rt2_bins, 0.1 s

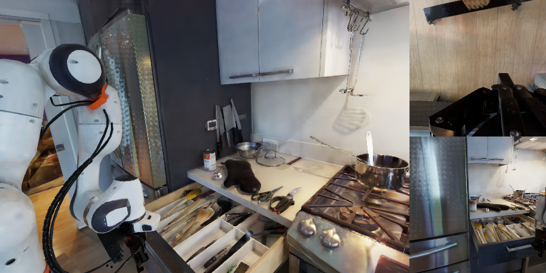R 281 10 -100, -4 -1 -100, 20 98 -2, 0. Camera 1 -564 506, 75 61 -25, 62 -78 -8

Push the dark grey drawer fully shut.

0 128 128 128 127 128 128 255
